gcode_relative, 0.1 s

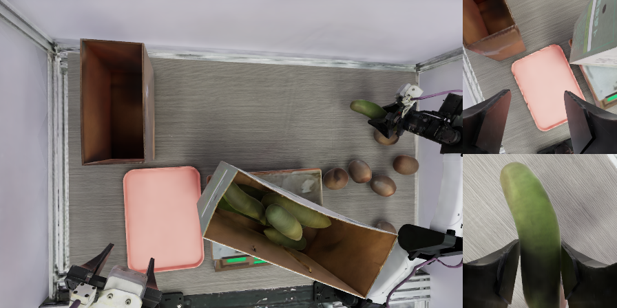R 561 -370 88, 44 51 -74, 75 -66 0, 45. L 283 290 381, 71 -29 -64, -38 -93 0, 65. Camera 455 204 852, -1 -17 -99, 0 -99 17

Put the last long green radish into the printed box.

T1 G91 G1 X-0.1 Y-0.3 Z0.8 A0.2 B-0.2 C0.0 S0.2
T2 G91 G1 X0.0 Y0.0 Z0.0 A0.0 B0.0 C0.0 S65.0
